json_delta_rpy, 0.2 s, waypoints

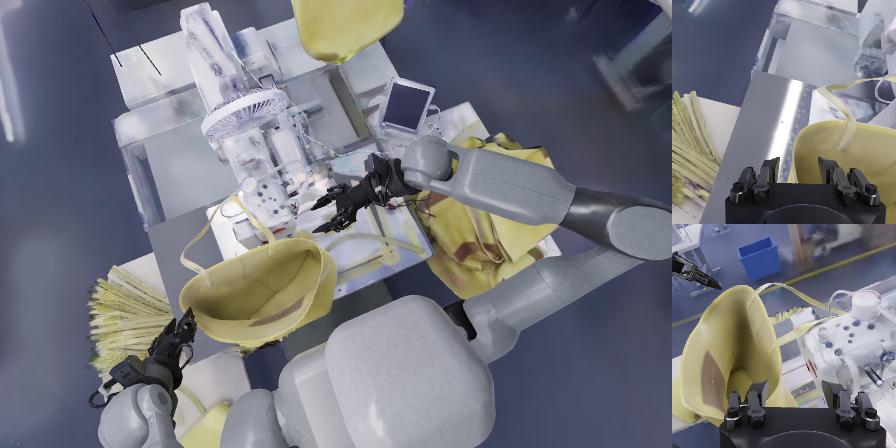R 358 -38 742, 10 76 -64, 92 -31 -23, 62. L 273 330 716, 60 -7 -80, 17 -96 21, 46. Camera 120 9 1594, 24 -10 -97, -39 -92 0

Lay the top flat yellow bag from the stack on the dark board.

{"right": {"position": {"x": 2.9, "y": -3.8, "z": 2.6}, "rotation": {"roll": 0.1, "pitch": -0.2, "yaw": -0.1}}, "left": {"position": {"x": 0.0, "y": 1.7, "z": 3.0}, "rotation": {"roll": 0.2, "pitch": -0.2, "yaw": 0.0}, "grip": 0.52}}
